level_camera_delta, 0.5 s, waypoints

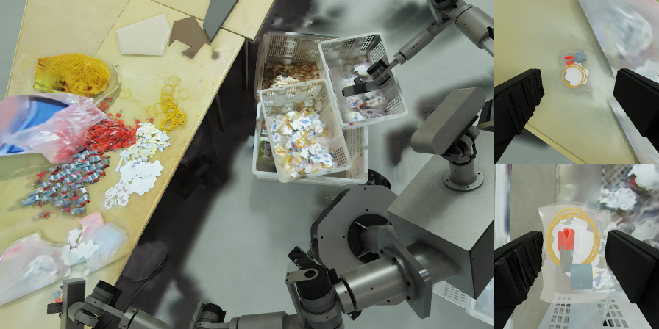R 506 1240 642, -9 93 35, 97 0 23, 57. L -569 941 -228, -65 76 -5, -8 -1 100, 71. Camera 1024, 0 98 22, 100 0 0

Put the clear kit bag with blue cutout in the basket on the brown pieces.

R583622563497505499495 L500500500500500500501
